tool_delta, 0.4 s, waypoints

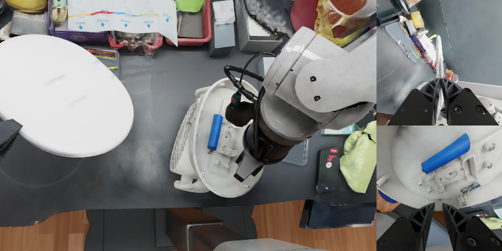R 211 506 30, 5 95 -30, 67 19 72, 17. L -153 395 67, 46 44 77, 32 -89 32, 8. Camera 712, 18 97 19, 98 -18 0

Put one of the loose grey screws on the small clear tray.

R499503544500500500499 L500500500500500500492
